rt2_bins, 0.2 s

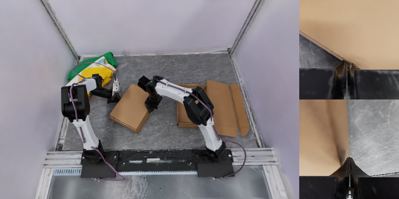R 263 25 58, 2 5 -100, -50 -87 -5, 0. L 346 212 41, 1 -83 -56, -100 -5 5, 0. Camera -163 -2 982, 48 3 -88, -1 -100 -4

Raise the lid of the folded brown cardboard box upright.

0 128 128 128 128 128 128 255 128 128 139 128 128 133 255
